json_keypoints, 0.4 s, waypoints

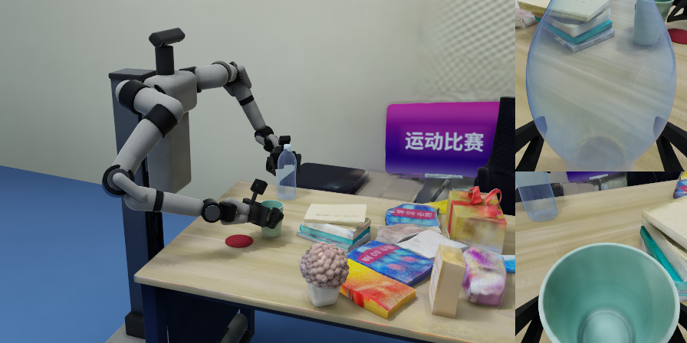R 370 -37 80, 32 90 -31, 94 -33 -1, 89. L 322 295 100, 47 -81 -35, -87 -50 1, 89. Camera 921 -1649 847, -33 88 -34, 94 35 0
{"right": {"points": [332.0, -144.9, 116.8, 318.5, -19.1, 80.0, 421.4, -55.6, 79.4]}, "left": {"points": [265.9, 392.7, 142.3, 274.7, 267.9, 101.1, 368.8, 322.2, 99.9]}}

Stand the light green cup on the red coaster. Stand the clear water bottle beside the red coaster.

{"right": {"points": [335.3, -141.7, 115.0, 328.3, -18.6, 77.7, 416.5, -49.3, 76.8]}, "left": {"points": [268.8, 387.7, 141.1, 284.7, 266.9, 99.2, 365.6, 313.9, 98.8]}}
